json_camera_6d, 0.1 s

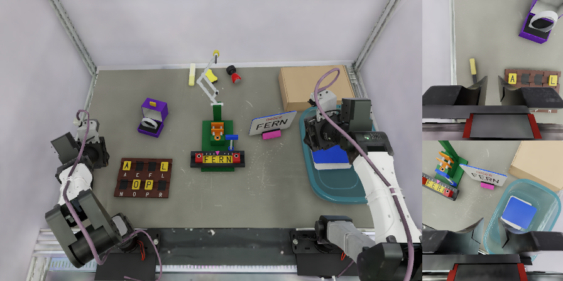R 304 -11 867, -28 -21 94, 90 -39 18, 39. L -379 52 1000, 2 -30 95, 100 -3 -3, 28. Camera 959, -4 -49 -87
{"right": {"position": [0.304, -0.011, 0.867], "rotation": [-0.329, -0.898, -0.294, 0.902, -0.390, 0.183], "gripper": 0.039}, "left": {"position": [-0.379, 0.052, 1.000], "rotation": [-0.042, -0.952, -0.302, 0.999, -0.035, -0.029], "gripper": 0.028}}

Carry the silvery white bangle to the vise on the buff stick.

{"right": {"position": [0.304, -0.011, 0.867], "rotation": [-0.328, -0.897, -0.295, 0.902, -0.390, 0.184], "gripper": 0.040}, "left": {"position": [-0.422, 0.096, 0.996], "rotation": [-0.081, -0.937, -0.340, 0.996, -0.090, 0.012], "gripper": 0.033}}
